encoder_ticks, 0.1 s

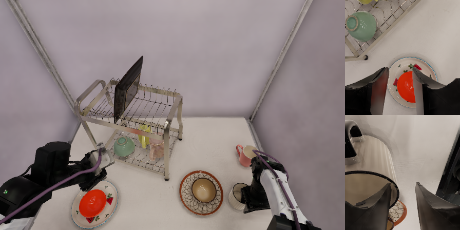R joints -17 81 56 -74 10 73, 172 -357 92, -19 -14 -97, -98 -1 20, 33. L joints -21 58 77 -59 15 34, 224 194 298, 56 -51 -66, -80 -53 -27, 32. Camera -51 -56 877, 69 1 -72, 1 -100 0
1855,2969,2687,1211,2166,2873,33,1804,2705,2922,1377,2223,2436,32

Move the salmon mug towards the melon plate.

1862,2981,2830,1139,2199,2918,33,1804,2705,2922,1377,2223,2436,33
